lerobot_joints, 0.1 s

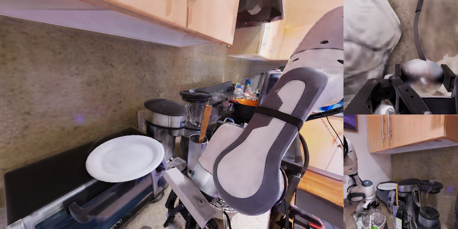R joints -22 25 53 -143 37 183 86, 470 298 42, 20 47 -86, 97 -22 10, 56. Camera 318 493 486, 62 -71 -34, -75 -66 2
{"j1.pos": -21.8, "j2.pos": 25.2, "j3.pos": 53.0, "j4.pos": -142.6, "j5.pos": 37.2, "j6.pos": 182.6, "j7.pos": 86.2, "grip.pos": 67}

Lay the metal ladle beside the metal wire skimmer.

{"j1.pos": -19.8, "j2.pos": 27.4, "j3.pos": 51.4, "j4.pos": -142.2, "j5.pos": 36.7, "j6.pos": 185.8, "j7.pos": 86.1, "grip.pos": 19}
